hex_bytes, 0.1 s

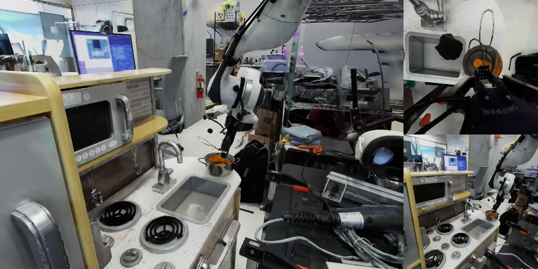R 93 385 841, -24 97 6, 32 2 95, 28. Camera 476, 0 34 94, 100 0 0

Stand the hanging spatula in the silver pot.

800800800800800800FF6
